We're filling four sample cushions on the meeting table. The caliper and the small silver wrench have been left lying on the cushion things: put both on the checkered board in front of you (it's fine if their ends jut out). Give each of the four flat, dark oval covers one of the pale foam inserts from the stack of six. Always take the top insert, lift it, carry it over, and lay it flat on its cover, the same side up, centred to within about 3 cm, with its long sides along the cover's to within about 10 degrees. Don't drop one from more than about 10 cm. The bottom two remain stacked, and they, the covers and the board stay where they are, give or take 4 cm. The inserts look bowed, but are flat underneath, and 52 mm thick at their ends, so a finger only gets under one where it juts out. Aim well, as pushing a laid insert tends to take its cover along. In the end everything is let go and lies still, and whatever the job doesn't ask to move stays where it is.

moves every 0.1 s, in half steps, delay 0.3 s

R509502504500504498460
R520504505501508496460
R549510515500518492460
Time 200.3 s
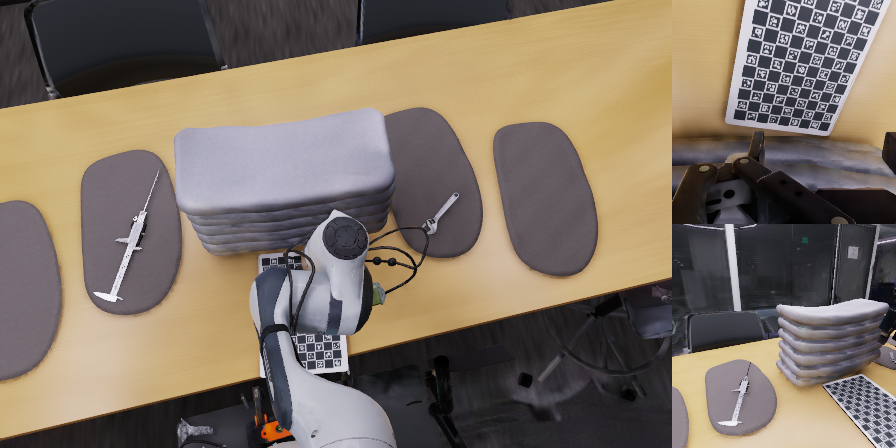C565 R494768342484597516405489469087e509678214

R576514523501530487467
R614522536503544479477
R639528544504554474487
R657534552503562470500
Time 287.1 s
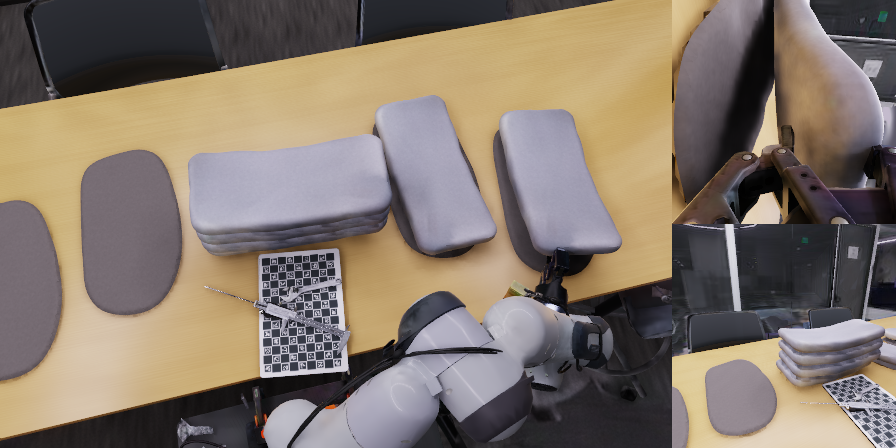C565 R639798372531513594500401514049e550696284

R500500500500500500539
R500502498498500500531
R500502498498500500521
R498504499498500500513
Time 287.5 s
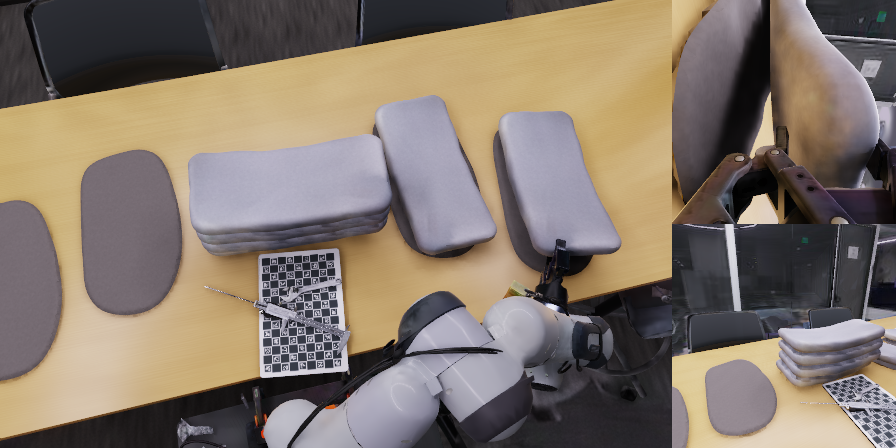C565 R639798372531513594499401514065e550696284

hold
hold
hold
hold
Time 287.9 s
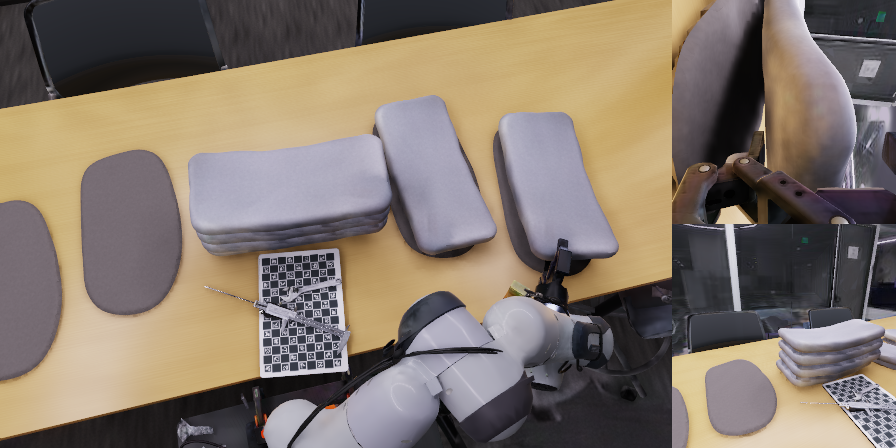C565 R639798372531513594499401514087e550696284

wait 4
R498504500494500501500
R499508502490500500500
R498516507477500499500
R499520513469498499500
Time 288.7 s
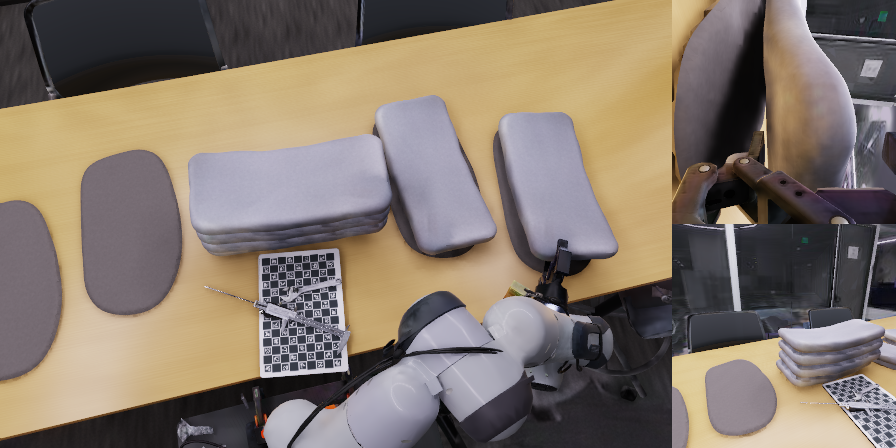C565 R639799372531514594500401515087e550696284

R499522515458498498500
R500522516454498499500
R501520512454498499500
R502520508457498500500
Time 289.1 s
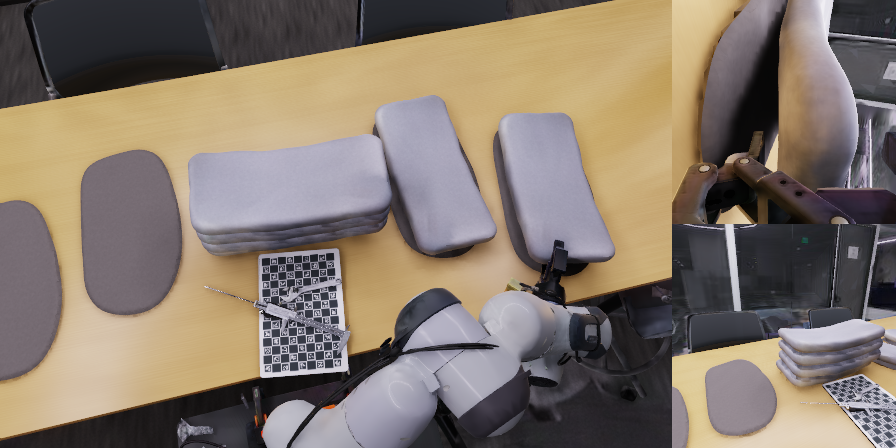C565 R639804372532527591499404529087e548696286

R504514484467500502500
R507508461478500501500
R508500432488502503500
R507494412
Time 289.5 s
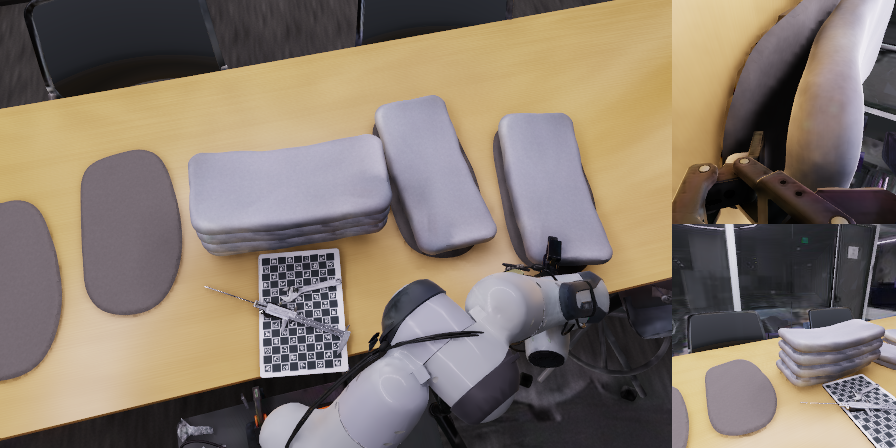C565 R638809374531547582497414550087e545695289

R500462418
R492430432
R484414459505498505500
R478410477507498504500
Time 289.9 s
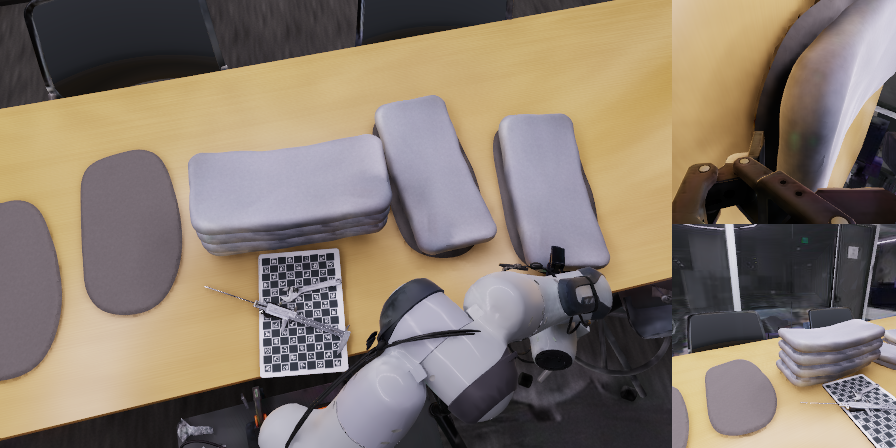C565 R641811364533553578497418557087e543693288

R476436485507498504500
R477464489505498505500
R479486489503498505500
R484496492501498506500
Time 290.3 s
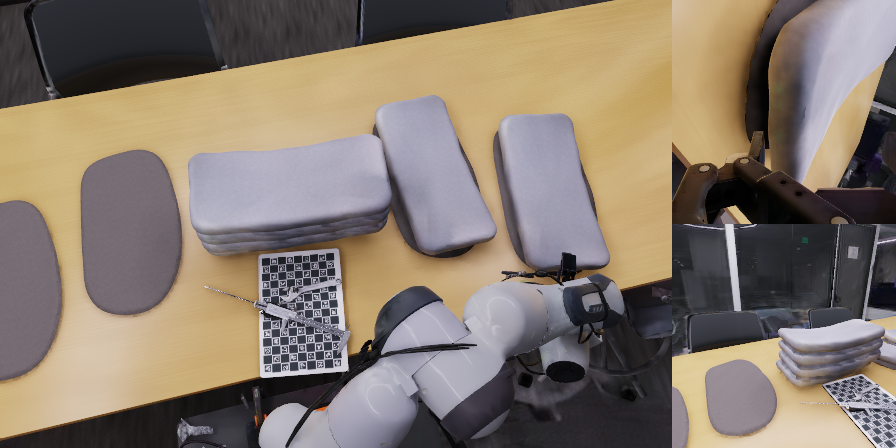C565 R642799360533552579497417556087e541688283

R486498493501498506500
R488494495501498506500
R491492496
R493490498
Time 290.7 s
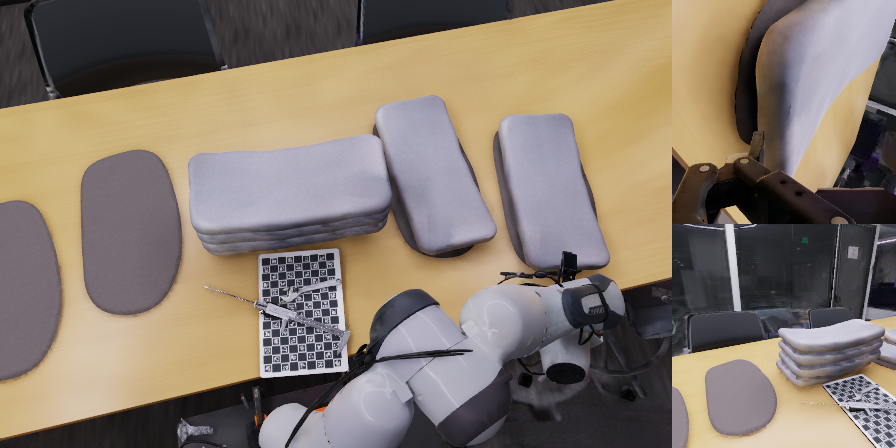C565 R641799359533552579497417556087e539687282

R495492497
R496496499
hold
hold
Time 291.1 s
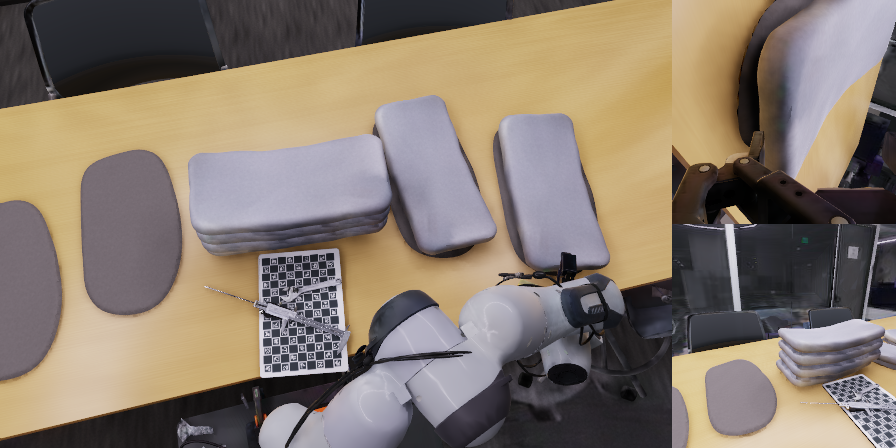C565 R640798358532552579499417556087e539686281

R501502504
R501502504
R501502504
hold
